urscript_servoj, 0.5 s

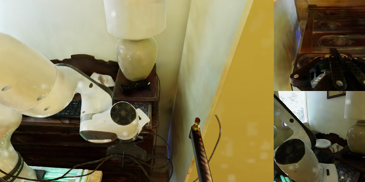R joints 33 -25 -112 -151 1 164 -82, 411 186 60, -2 40 -92, -100 -1 2, 0. Camera 479 -302 736, -5 78 -63, 100 7 0
servoj([0.5780, -0.4436, -1.9551, -2.6410, 0.0219, 2.8610, -1.4378])
rq_move(255)

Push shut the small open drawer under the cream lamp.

servoj([0.6423, -0.5149, -2.0358, -2.6123, 0.0028, 2.9075, -1.4670])
rq_move(254)
